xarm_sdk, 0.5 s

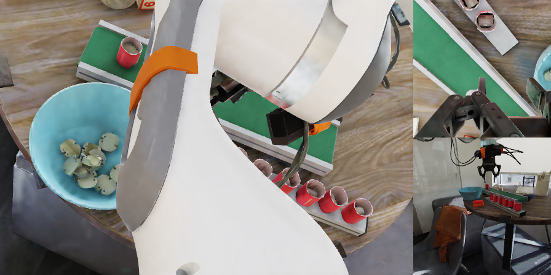R 629 -258 121, 8 3 -100, -41 91 0, 55. Camera 298 0 711, 40 -34 -85, -14 -94 31
arm.set_servo_cartesian([628.5, -258.1, 121.0, -180.0, 4.8, -155.8])
arm.set_gripper_position(523)

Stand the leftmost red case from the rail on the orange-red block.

arm.set_servo_cartesian([588.7, -295.1, 107.5, -179.9, -0.1, -151.4])
arm.set_gripper_position(519)
